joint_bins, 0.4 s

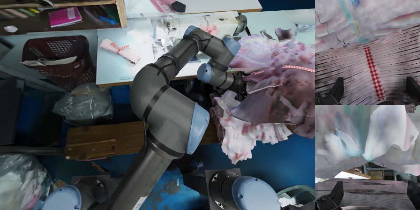R joints -145 -142 -68 -111 131 25, 370 -739 77, 18 86 -48, -98 19 -4, 88. L joints -128 -152 -43 -203 -39 47, 434 -488 127, -10 -92 -39, 95 -21 25, 87. Camera 95 22 792, 38 -4 -92, -4 -100 3

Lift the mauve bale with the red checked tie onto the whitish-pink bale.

128 127 127 130 129 128 255 128 127 129 125 127 130 254
